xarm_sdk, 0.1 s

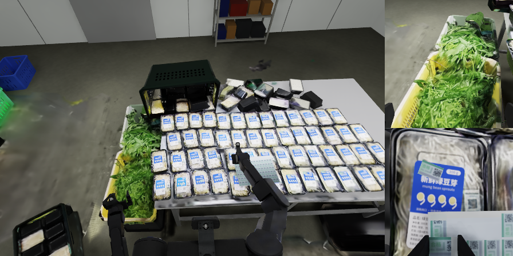R 600 -276 126, 43 0 -90, 5 -100 3, 24. L 355 468 212, 92 21 -34, 22 -98 -1, 99. Camera -55 36 1335, 62 -1 -79, -3 -100 -2
right.set_servo_cartesian([600.2, -275.8, 125.5, 178.1, -25.4, 3.9])
right.set_gripper_position(205)
left.set_servo_cartesian([355.0, 467.7, 211.9, -178.5, -70.1, 11.2])
left.set_gripper_position(842)

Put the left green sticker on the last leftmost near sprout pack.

right.set_servo_cartesian([587.7, -242.8, 129.7, 178.2, -26.5, 8.4])
right.set_gripper_position(181)
left.set_servo_cartesian([355.1, 467.5, 211.7, -178.5, -70.1, 11.2])
